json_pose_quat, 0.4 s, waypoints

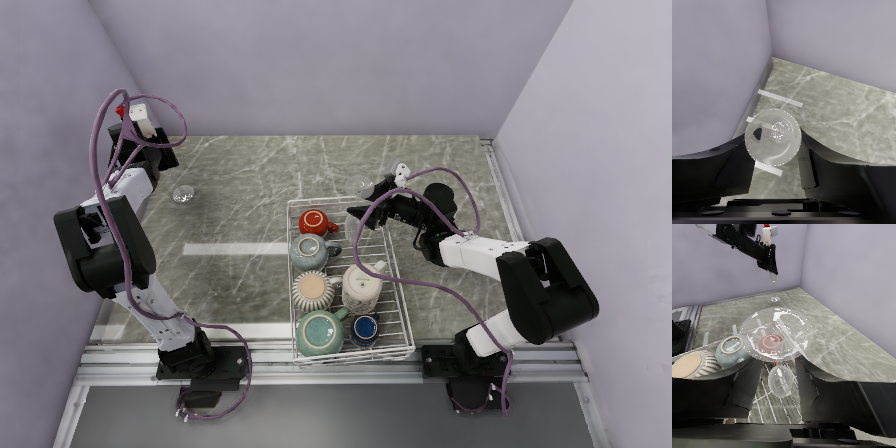R 330 -52 209, 42 91 1, 91 -42 0, 47. L 504 474 171, 84 28 -47, 32 -95 0, 52. Camera -119 10 854, 51 -2 -86, -1 -100 1
{"right": {"position": [0.330, -0.052, 0.209], "rotation": [0.384, -0.593, -0.379, -0.597], "gripper": 0.047}, "left": {"position": [0.504, 0.474, 0.171], "rotation": [0.082, -0.845, -0.140, -0.510], "gripper": 0.052}}

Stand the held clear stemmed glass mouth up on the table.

{"right": {"gripper": 0.003}, "left": {"position": [0.500, 0.472, 0.163], "rotation": [0.083, -0.854, -0.143, -0.493], "gripper": 0.086}}
